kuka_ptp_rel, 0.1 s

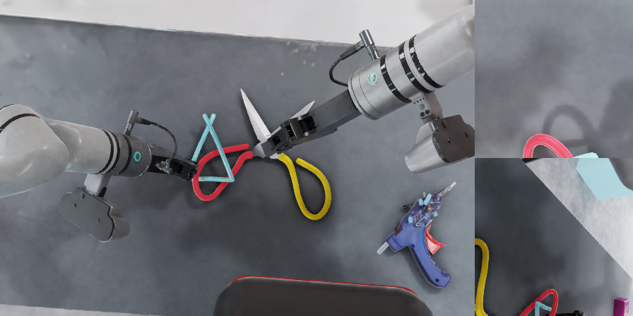R joints 56 90 -113 -72 -70 -80 14, 271 38 190, -30 71 -64, -31 56 77, 18. L joints -23 -72 128 102 103 58 -16, 266 184 19, 7 -37 -93, 40 86 -31, 6. Camera 143 -3 869, 16 13 -98, 6 -99 -12

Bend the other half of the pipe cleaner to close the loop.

R: PTP_REL {A1 0.07, A2 0.03, A3 0.04, A4 0.16, A5 0.03, A6 -0.06, A7 -0.05}
R: GRIP(17.5)
L: GRIP(0.0)
